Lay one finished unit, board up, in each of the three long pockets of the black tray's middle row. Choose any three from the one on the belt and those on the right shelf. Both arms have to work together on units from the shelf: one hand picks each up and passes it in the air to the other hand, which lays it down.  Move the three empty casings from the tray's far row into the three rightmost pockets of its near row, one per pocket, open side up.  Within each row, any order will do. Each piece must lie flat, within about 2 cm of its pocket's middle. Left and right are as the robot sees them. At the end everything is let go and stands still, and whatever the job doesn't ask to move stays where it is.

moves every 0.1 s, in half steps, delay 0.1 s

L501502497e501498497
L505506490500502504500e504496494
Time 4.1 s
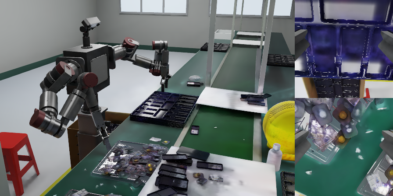C520 R452683574529595487530478407083e400640545 L534684796500600501467501406082e523636840

L512510481502504510500e510490488
L520516473502504512500e514484480
L527520471500504513500e515482477
L538522471500504513500e518478474
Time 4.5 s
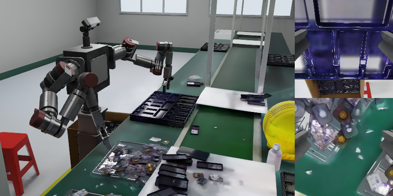C520 R452683574529595487530478407083e400640545 L537687792491600502463498407082e525633837

L548524474502502512500e519474471
L558526478502500510500e520470469
L566526488502498506500e519470470
L570524498e517472472
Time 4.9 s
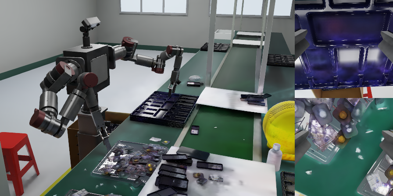C520 R452683574529595487529478407083e400640545 L549693788483599503462496408082e529628832

L570520504502496499500e514472474
L569516513504494499500e514474474
L559512514505496496500e511478479
L545506513503496497500e507484485
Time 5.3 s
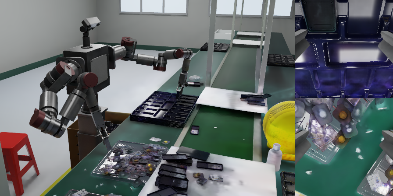C520 R452683574529595487529478407083e400640545 L563696790484599505464498407082e531623827

L525504510e504490492
L510502503e500498500
hold
hold
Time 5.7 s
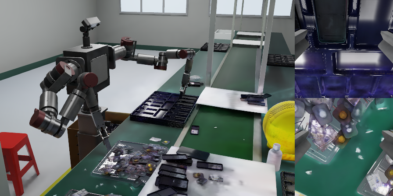C520 R452683574529595487529478407083e400640545 L566697792484599505465499406082e532621826

hold
hold
L499510498501500497460
L501518497501500497460
L499520498500502500460
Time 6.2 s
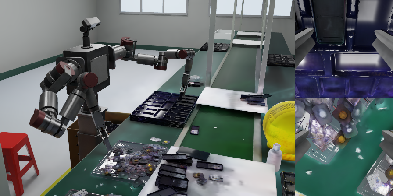C520 R452683574529595487529478407083e400640545 L567698791486599505465500406052e532622826

L499520498500502500464
L499522498500500500478
L500522500500500500491
L500522500
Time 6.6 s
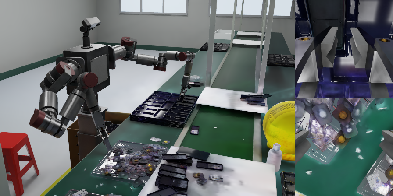C520 R452683574529595487529478407083e400640545 L567702790486599505465499406017e531623826

L500522500
L498520501
L499518503
L500514500
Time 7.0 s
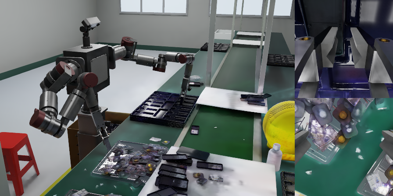C520 R452683574529595487529478407083e400640545 L567706790486599505465499406017e531625826

L500510500
L500504500500500500483
L498502501500500500483
L498502501502500499494
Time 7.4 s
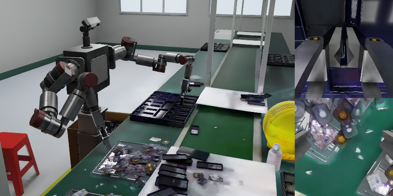C520 R452683574529595487529478407083e400640545 L567707790486599505465499406001e531626826

L501500502
hold
hold
L500490500
L500480500
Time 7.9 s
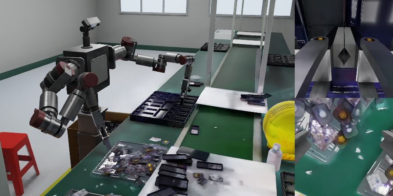C520 R452683574529595487529478407083e400640545 L567707791486599505465500406001e531625825

L500442500
L500408500
L502440499
L505484496
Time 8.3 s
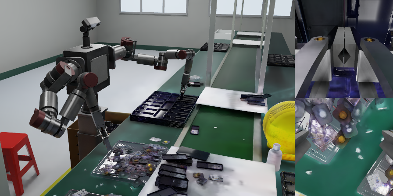C520 R452683574529595487529478407083e400640545 L567694791486599506464500407001e532621825

hold
hold
L497500497e501500502
L487502488e499504503
L475504473e498508501
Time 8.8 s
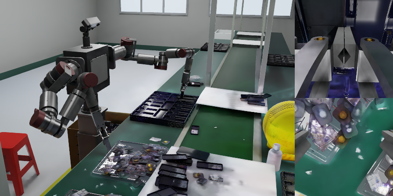C520 R452683574529595487529478407083e400640545 L566694789487599506465501406001e532621825

L463506463499500498500e496510501
L449508455e497514503
L433510452e496516501
L418510452e494518502
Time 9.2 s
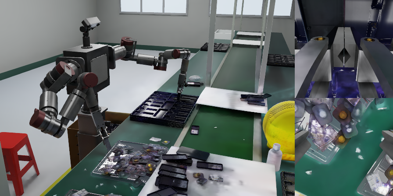C520 R452683574529595487529478407083e400640545 L556695781488599506466502406001e532623825

L406510454499502498500e494518502
L394510463e493520505
L388510474e493520503
L385510483e494518502
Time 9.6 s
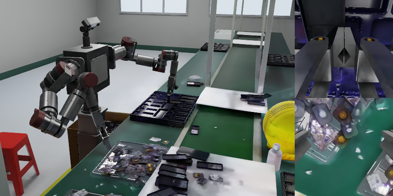C520 R452683574529595487529478407083e400640545 L534697772489599506467502406001e530627826

L385508494500504504500e494518502
L388504503e493518503
L397504511e494516502
L410504516501502502500e494514502
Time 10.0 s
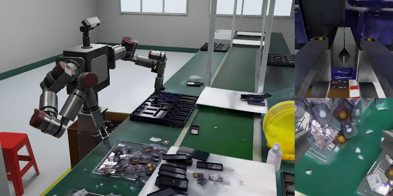C520 R452683574529595487529478407083e400640545 L511698772488599505466501406001e529630827

L428502518e494512502
L448500515499502503500e496510501
L469500509e497506503
L489502504e500502500
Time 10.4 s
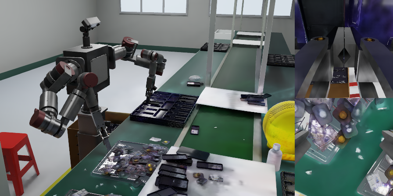C520 R452683574529595487529478407083e400640545 L500699775486599505465500406001e528632827

hold
hold
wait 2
L496508500
L493516498
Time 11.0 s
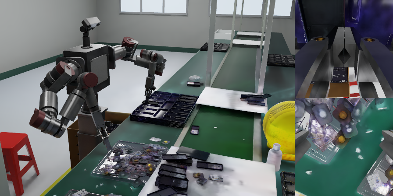C520 R452683574529595487529478407083e400640545 L499699775486599505465500406001e528633827

L494520500503500501500
L496520500
L496520500
L496520501e487526500
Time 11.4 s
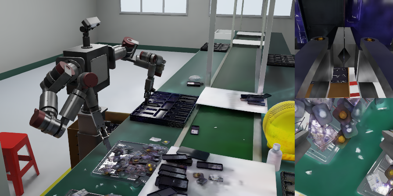C520 R452683574529595487529478407083e400640545 L498703775485599506465501406001e527635827

L498518501e487528500
L498518501
L500514500
L500510500
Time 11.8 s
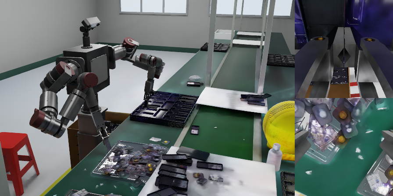C520 R452683574529595487529478407083e400640545 L498706775485599506465501406001e525638827

L500504500500500500514
L500502500500500500514
L500500500500500500510
hold
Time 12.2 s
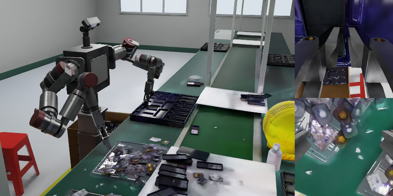C520 R452683574529595487529478407083e400640545 L498707775485599506465501406012e525638827

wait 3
L500486500
L500472500
L502460499e506496483
L501450497e509492478
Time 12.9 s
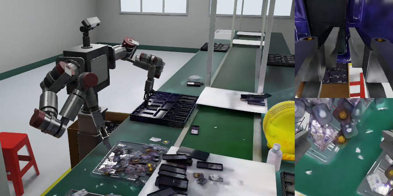C520 R452683574529595487529478407083e400640545 L498702776485599507466501406012e526637826

L499470496
L501492497
hold
hold
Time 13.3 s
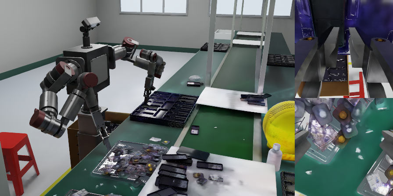C520 R452683574529595487529478407083e400640545 L498699775485599506466500406012e527637825

L502500499e500500500
L512500498e501498504
L526500495e501494508
L540502494498500501500e501492515
L551504494e500492522
L565504497496496501500e500488523
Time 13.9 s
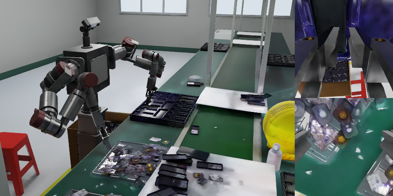C520 R452683574529595487529478407083e400640545 L506699774484599505463499407012e527635827

L577504499496496500500e500488528
L588504508497496497500e499486526
L597504515497496497500e500484528
L605504525495496498500e499482530
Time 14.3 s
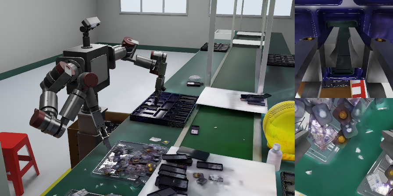C520 R452683574529595487529478407083e400640545 L522700775485599502464497407012e527632832

L610504538496496495500e497482533
L613502550498496494500e495482532
L612500561497496493500e495482532
L608500573497496493500e494482534
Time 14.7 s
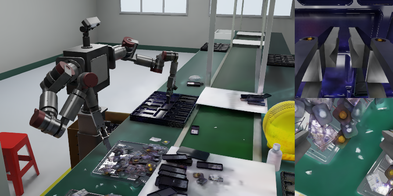C520 R452683574529595487529478407083e400640545 L546701784488599499464495407012e526629838

L602498584499496492500e493482533
L596496592499496492500e492482531
L585496596500498494500e492482529
L572494597502498493500e492484524
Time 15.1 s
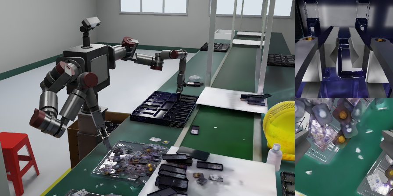C520 R452683574529595487529478407083e400640545 L568700805494600498464496407012e524625845

L561494595502496493500e491486522
L550494588502496495500e492488520
L540494579502498495500e494488517
L528496564e495492515
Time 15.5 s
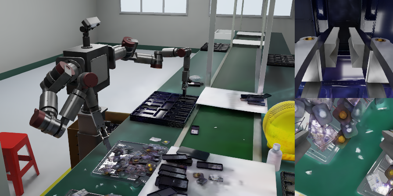C520 R452683574529595487529478407083e400640545 L577700821498600499464498407012e523623848

L519498551501498497500e495494510
L510498528e498496505
L504498511e499498503
hold
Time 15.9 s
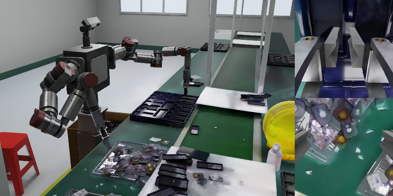C520 R452683574529595487529478407083e400640545 L580699827499600499465499406012e522622850

hold
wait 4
L501510502
L501518502
L501520502
